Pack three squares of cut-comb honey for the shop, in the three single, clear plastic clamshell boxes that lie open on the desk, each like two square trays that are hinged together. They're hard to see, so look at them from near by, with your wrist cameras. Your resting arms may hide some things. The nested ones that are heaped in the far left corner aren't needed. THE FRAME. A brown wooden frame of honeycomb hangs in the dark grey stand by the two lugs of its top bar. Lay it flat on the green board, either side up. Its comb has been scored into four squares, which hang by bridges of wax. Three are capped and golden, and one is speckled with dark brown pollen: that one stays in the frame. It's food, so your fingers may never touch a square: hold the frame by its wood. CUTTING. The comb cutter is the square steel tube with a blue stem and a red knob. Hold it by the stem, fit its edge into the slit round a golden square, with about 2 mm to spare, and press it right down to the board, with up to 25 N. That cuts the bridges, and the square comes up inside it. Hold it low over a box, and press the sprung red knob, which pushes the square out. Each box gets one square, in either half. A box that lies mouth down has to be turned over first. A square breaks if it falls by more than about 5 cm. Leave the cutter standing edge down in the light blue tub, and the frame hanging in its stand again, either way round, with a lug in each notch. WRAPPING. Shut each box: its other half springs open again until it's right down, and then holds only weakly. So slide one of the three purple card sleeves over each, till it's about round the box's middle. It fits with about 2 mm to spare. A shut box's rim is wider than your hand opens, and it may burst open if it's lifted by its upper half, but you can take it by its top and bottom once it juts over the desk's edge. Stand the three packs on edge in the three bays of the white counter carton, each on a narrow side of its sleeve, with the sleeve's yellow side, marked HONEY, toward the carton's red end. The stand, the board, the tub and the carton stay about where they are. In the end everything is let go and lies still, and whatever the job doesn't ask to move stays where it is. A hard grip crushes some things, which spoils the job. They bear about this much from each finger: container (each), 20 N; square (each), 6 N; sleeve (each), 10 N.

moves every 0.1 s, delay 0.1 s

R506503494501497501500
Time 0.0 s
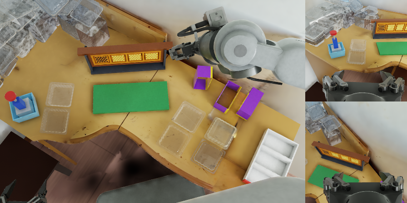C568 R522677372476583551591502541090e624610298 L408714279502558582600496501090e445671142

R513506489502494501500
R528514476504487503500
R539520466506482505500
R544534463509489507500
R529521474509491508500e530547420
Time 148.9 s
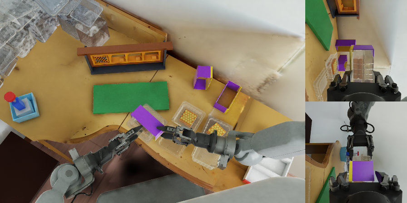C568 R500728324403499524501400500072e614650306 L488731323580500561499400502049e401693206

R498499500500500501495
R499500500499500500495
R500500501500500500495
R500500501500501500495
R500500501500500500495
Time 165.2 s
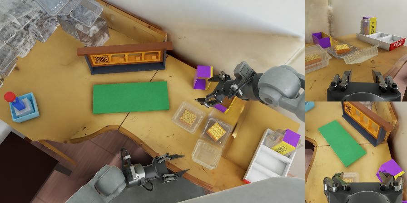C568 R541724358453582531555500583089e640628276 L527762301590534528531497405051e410700218

hold
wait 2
L505504502
L511509504501501500500
L513510503
L511510504
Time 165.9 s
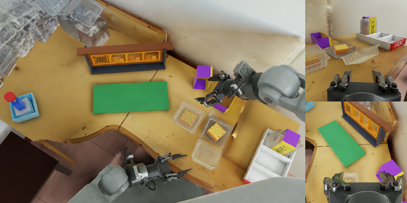C568 R541723359453582531555500583089e639628276 L530764302590533528530498405051e413702219

L511508504
L511506503
L506503502
L501502501
L498488500
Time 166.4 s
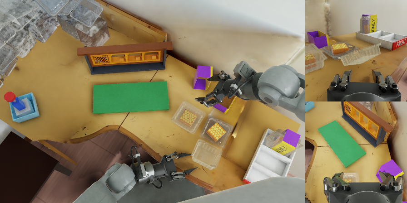C568 R541723359453582531555500583089e639628276 L534766303590533528530498405051e417704221

L498473500
L501465503
L504464507
L506469514e503501504
L508472520e508503508
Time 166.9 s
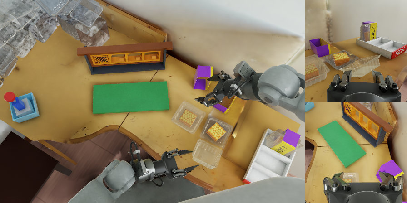C568 R541723359453582531555500583089e639628276 L535754304590534527530498405051e414702222

L510479527501499500500
L511485530501498500500
L511492531500496500500
L511497531500495501500
L513500531500494500500
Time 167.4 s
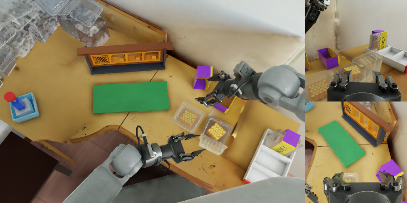C568 R541723359453582531555500583089e639628276 L540747318589534531533498406051e421705229

L513501531500493500500
L512507529499493501500
L511508526500494501500
L507507518500496501500
L505509513
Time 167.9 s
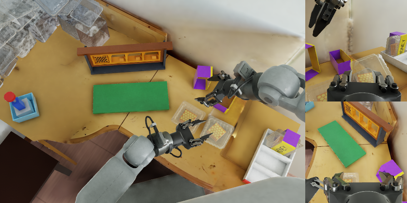C568 R541723359453582531555500583089e639628276 L547748331585534540543498410051e431707235

L505510512500498500500
L504510511
L504509507e502498510
L502506505e498497510
L501506503
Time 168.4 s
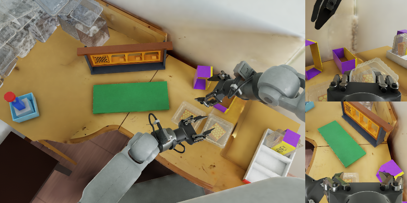C568 R541723359453582531555500583089e639628276 L550752336584534542546498411051e435707238

L501507502
L500508501500499501500
L500508501
L501508501e496497508
L501507500e495496509
